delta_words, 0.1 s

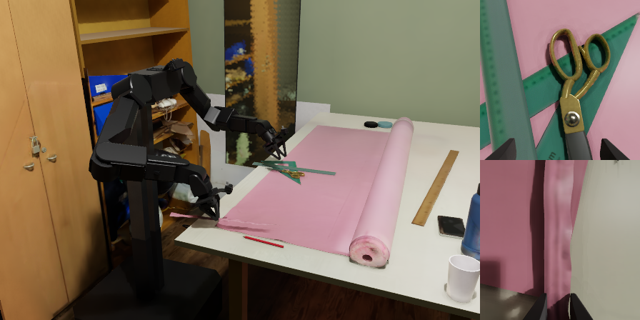R -86 747 1445, 39 92 -5, -18 2 -98, 14. L 202 718 2025, 53 75 -40, -57 -3 -82, 53. Camera 796, 0 34 94, 100 0 0

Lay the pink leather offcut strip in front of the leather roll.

R right 1 up 12 away 14 tipnear 1 ccw 10 tipright 1 close 6 L left 13 up 8 near 27 tipaway 1 cw 8 tipright 1 open 1
